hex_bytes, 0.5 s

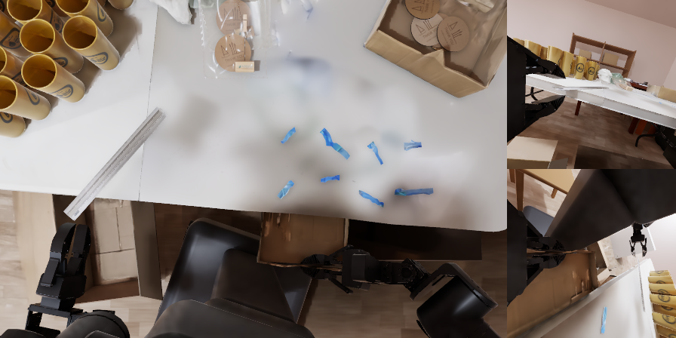R 164 887 -197, -79 60 -7, 11 25 96, 3. L -348 836 -101, 14 16 98, 23 95 -19, 39. Camera 851, 4 100 3, 100 -4 0

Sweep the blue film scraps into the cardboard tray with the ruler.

807803805800800800FFF7ED7FF89F7DA7F17FBA3D
